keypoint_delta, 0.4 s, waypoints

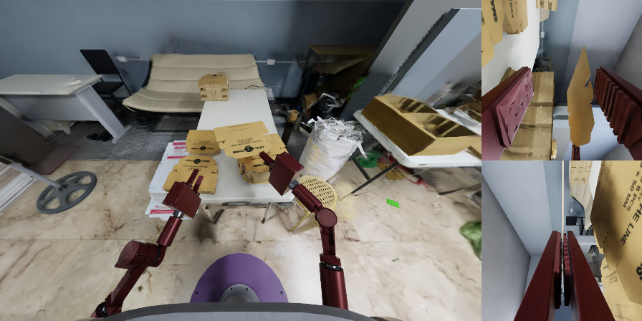R 95 415 369, -55 -1 83, 0 100 0, 1. L -181 491 319, 26 -8 96, -13 -99 -5, 44. Camera 637, 1 77 63, 100 -1 0

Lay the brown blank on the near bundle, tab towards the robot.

R500500500500505500500496500 L635421531512506497517496494
